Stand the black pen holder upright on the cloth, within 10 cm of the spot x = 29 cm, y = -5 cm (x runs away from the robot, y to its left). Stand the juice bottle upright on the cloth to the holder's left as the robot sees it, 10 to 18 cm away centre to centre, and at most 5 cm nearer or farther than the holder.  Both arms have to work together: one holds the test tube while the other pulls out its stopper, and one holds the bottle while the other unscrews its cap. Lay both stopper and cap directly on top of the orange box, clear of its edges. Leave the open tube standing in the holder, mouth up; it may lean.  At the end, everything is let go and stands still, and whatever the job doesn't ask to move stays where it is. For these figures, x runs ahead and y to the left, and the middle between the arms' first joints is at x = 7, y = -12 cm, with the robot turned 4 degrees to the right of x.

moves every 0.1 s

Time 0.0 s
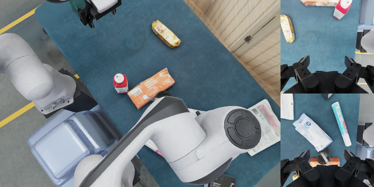C579 R545669250499600501419500441085e449584180 L466666349500600499420499440085e372586277

R499504504500499500460 L501503498498501499500
R498508508500498500460 L501506496496502498500
R495518519500496500460 L503514492491504496500
R492528529500494500468 L505521487486506494500
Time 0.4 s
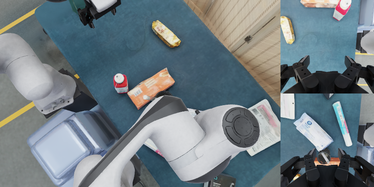C579 R545670252501600501420501440049e450583180 L466667349502600496419499441085e372586278

R488544543499492501482 L507533481479508492500
R485555553499490502494 L510542477474510491500
R483563560499490502500 L512549475471512490500
R482567563499489503500 L513552474469513490500
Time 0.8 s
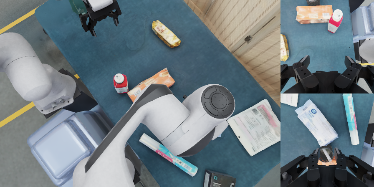C579 R541682266502600501428502431037e459580186 L468676342510595472413495450085e373583286

R482567563499490503500 L513553474469513490500
R482566562499490503500 L513552475469512490500
R485557555499492503500 L513552476469512490500
R487549551499493503500 L513551476469512490500
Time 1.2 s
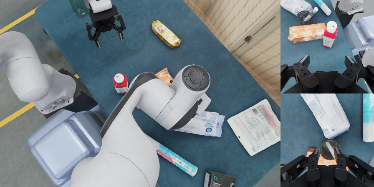C579 R536700281502600500437502423037e472576200 L471689333517580442407493464085e384579300

R492536540499495503500 L512551477469513490500
R495526531499497502500 L512549478469514491500
R498516519 L512548481470514491500
R499509512 L513549484471514492500
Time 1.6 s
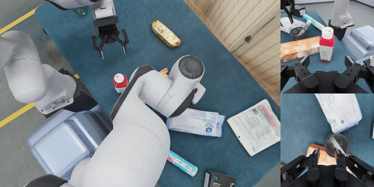C579 R535707289500600500440500420037e480577209 L473701324517556419403496477085e408578314

R499505507 L512546487474512493500
R499503505 L511542489477511494500
R498503504 L510533493482508495500
R498504503 L509523495486506496500
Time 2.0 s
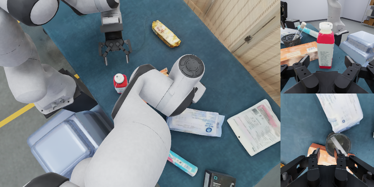C579 R535707290500600500440500420037e481577210 L475712320510537408401498488085e435587324

R498504503 L507513499491503497500
R499504502 L505504501494501497500
R501503502 L504499502496499497500
R502502501 L503497502497499498500
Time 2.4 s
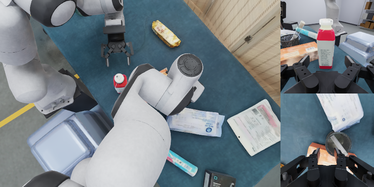C579 R534708291500600500439500421037e481577211 L476715320508533406400498491085e441591327

R502501500 L503498501498499498500
L503498501498499498500
L502499500
hold
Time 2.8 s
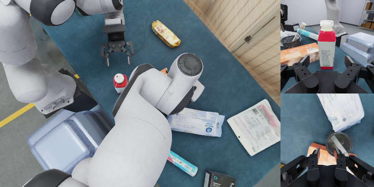C579 R534708291500600499439499420037e482577211 L477714320509532406400500490085e441591327

hold
hold
L500502500
L500502500
hold
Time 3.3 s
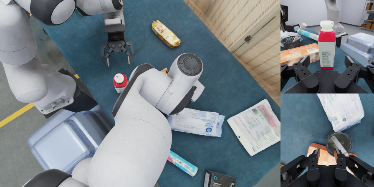C579 R534708291500600499440499420037e482577211 L477714320509531405400500490085e441591328

hold
hold
hold
hold
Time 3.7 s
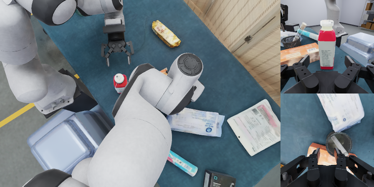C579 R534708291500600499439500420037e482577212 L477714320509531405400500490085e442591328

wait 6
R500504499 L500501495
R500509500 L501503490
R500522499 L502506479
R500535499 L502510469
R499545499 L500514461
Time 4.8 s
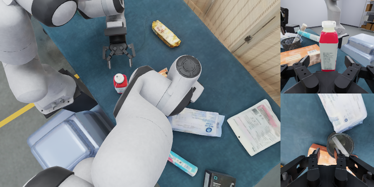C579 R535712291502600500440501420037e483577213 L479715316510529405400500490085e442592327

R499551499 L499517457
R499544500 L498517458
R499536500 L497516460
R500523500 L497513469
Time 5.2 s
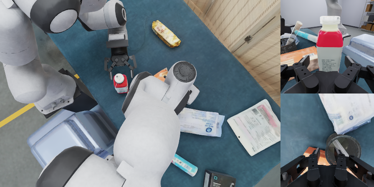C579 R534723291501600500440500420037e490579220 L480719304509529405400500491085e444592324

R501512501 L496510476
R501506501 L495507486
R502504501 L495505493
R502504501 L495504496
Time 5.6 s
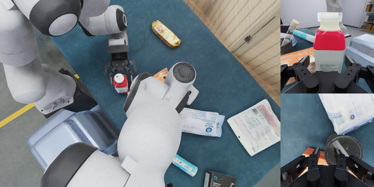C579 R534724291501600500440500420037e491580221 L480720300509529405400500491085e445592323

R502504501 L495504497
R501504501500500501463 L495503497502499500460
R501504501500500501463 L495503497502499500460
R500503502500500501464 L496502497502499500460
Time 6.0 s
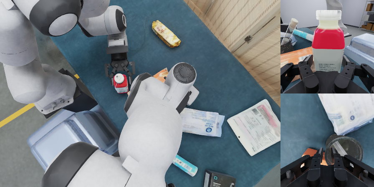C579 R534725290500600500439500420014e491580221 L479721300509530405400500490062e445592323

R500502502501500501479 L497501498502499500460
R500501502501500500493 L499499498501500500460
R499501501500500501495 L499498499501500500460
R499501501500500501495 L499498499501500500460
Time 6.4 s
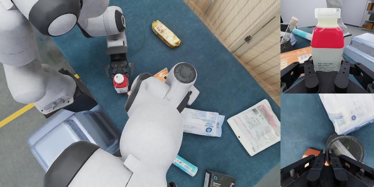C579 R535725291500600500439500421005e492580222 L479721299510530405401500490052e445591323

R498501501500500501495 L499499499501500500460
R498501501
R498501500
R498501500
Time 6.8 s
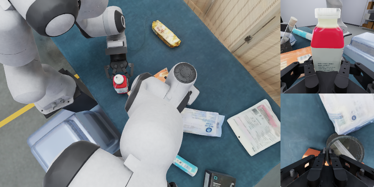C579 R535725291500600500439500421005e492580222 L479721299510531405401500490052e444591322

R498501500
R498501500
R498501500
R498501500
R498501500
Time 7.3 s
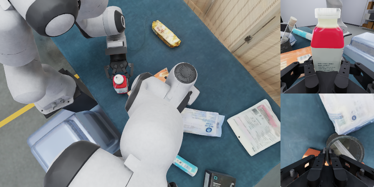C579 R535725291500600500439500421005e492580222 L479721299510531406401500490052e444591322

R498501500
R498501500
R498501500
R498501500
R498497499 L500495501
R497493499 L500491501
R497480497 L500484506499495500490
R496467496500498500495 L499478510499490500490
R496452495500496499495 L497475518499481500490
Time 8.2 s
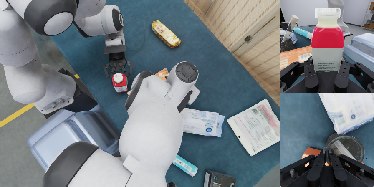C579 R534723291498600499440498420005e491580221 L478720301514532406401499485052e442590322

R496439494500494498495 L497475523499474499490
R493438495501488498495 L495478528499469499490
R490442496501482498495 L494481531499466499490
R479454501501473498495 L494485532499466499490
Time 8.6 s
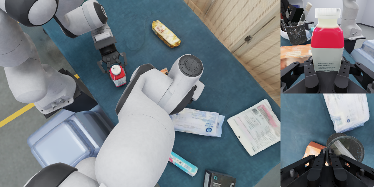C579 R534710291498600499451499413005e483577213 L476717309540532414409499458052e432585324

R469465507501466498495 L495487532500466499490
R455476516501460499495 L495488533500467498490
R446482521501456499495 L496489534500467498490
R439485523501454499495 L495489536500467497490
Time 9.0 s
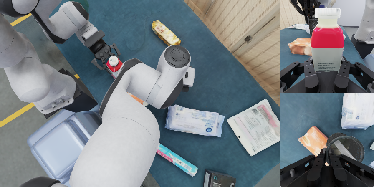C579 R522706297499600500490499400005e478577210 L473716319565533432428497430052e423582324

R437486524501453499495 L495489538501468497490
R436486524501453499495 L493490540502470497490
R436486524501453499495 L493490542502472496490
R436487523500453499495 L494491539502477496490
